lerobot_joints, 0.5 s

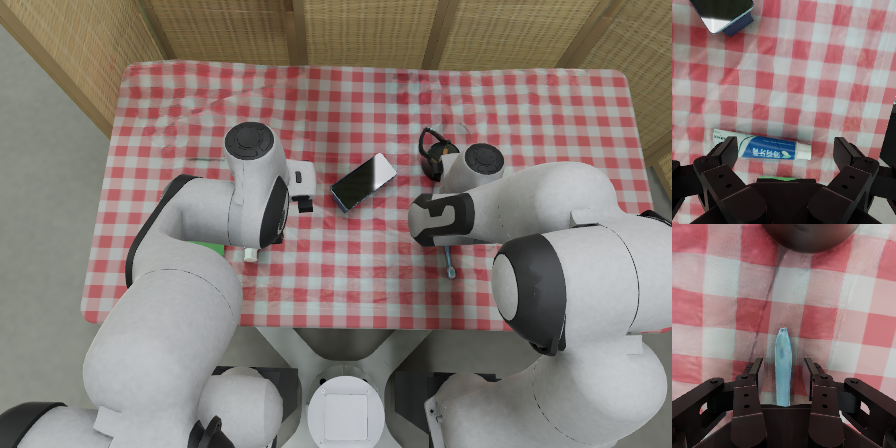R joints 9 16 -4 -149 3 165 -49, 430 -213 24, 0 0 -100, 12 -99 0, 36. L joints 3 -19 -16 -157 -8 138 33, 373 170 183, 0 0 -100, -99 -11 1, 85. Camera 69 42 1092, 30 1 -95, 3 -100 0
{"right_j1.pos": 8.9, "right_j2.pos": 15.7, "right_j3.pos": -3.6, "right_j4.pos": -149.1, "right_j5.pos": 2.6, "right_j6.pos": 164.5, "right_j7.pos": -48.8, "right_grip.pos": 42, "left_j1.pos": 3.4, "left_j2.pos": -19.3, "left_j3.pos": -16.1, "left_j4.pos": -157.0, "left_j5.pos": -8.2, "left_j6.pos": 137.9, "left_j7.pos": 32.7, "left_grip.pos": 100}

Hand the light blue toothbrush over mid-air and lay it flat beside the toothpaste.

{"right_j1.pos": 8.6, "right_j2.pos": 17.1, "right_j3.pos": -3.4, "right_j4.pos": -148.4, "right_j5.pos": 2.8, "right_j6.pos": 165.2, "right_j7.pos": -49.4, "right_grip.pos": 42, "left_j1.pos": 3.4, "left_j2.pos": -19.3, "left_j3.pos": -16.1, "left_j4.pos": -157.0, "left_j5.pos": -8.2, "left_j6.pos": 138.1, "left_j7.pos": 32.7, "left_grip.pos": 100}
